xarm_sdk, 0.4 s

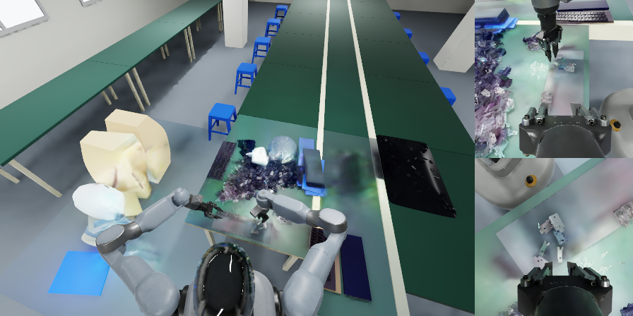R 472 -163 25, 0 -1 -100, 75 66 0, 27. L 471 89 120, 0 -68 -73, -99 10 -9, 43. Camera -45 -37 1284, 64 2 -77, 1 -100 -2
right.set_servo_cartesian([472.2, -163.3, 24.8, -179.9, 0.4, 131.6])
right.set_gripper_position(222)
left.set_servo_cartesian([471.2, 88.5, 120.2, -173.0, -42.7, -100.7])
left.set_gripper_position(353)

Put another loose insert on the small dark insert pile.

right.set_servo_cartesian([472.9, -161.4, 24.0, -180.1, 0.3, 131.8])
right.set_gripper_position(215)
left.set_servo_cartesian([445.6, 171.4, 174.1, -175.3, -73.6, -95.0])
left.set_gripper_position(348)
